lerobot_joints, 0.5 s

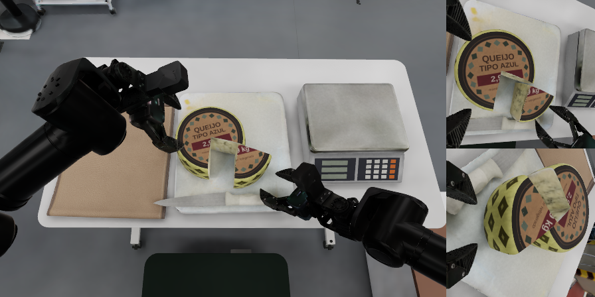R joints -29 -70 64 -123 -58 24 -9, 390 -144 64, 50 51 -70, 72 -70 0, 61. L joints -58 39 -53 -110 1 66 -74, 483 85 206, 7 -46 -88, -99 -15 0, 95. Camera 170 -9 866, 37 0 -93, 2 -100 1
{"right_j1.pos": -29.1, "right_j2.pos": -70.5, "right_j3.pos": 64.3, "right_j4.pos": -122.8, "right_j5.pos": -58.2, "right_j6.pos": 24.0, "right_j7.pos": -8.7, "right_grip.pos": 65, "left_j1.pos": -57.7, "left_j2.pos": 39.3, "left_j3.pos": -53.5, "left_j4.pos": -109.5, "left_j5.pos": 1.1, "left_j6.pos": 65.8, "left_j7.pos": -73.7, "left_grip.pos": 100}

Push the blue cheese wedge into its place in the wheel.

{"right_j1.pos": -29.5, "right_j2.pos": -68.5, "right_j3.pos": 64.6, "right_j4.pos": -120.2, "right_j5.pos": -57.3, "right_j6.pos": 24.1, "right_j7.pos": -7.1, "right_grip.pos": 63, "left_j1.pos": -57.7, "left_j2.pos": 39.3, "left_j3.pos": -53.5, "left_j4.pos": -109.5, "left_j5.pos": 1.1, "left_j6.pos": 65.8, "left_j7.pos": -73.7, "left_grip.pos": 100}
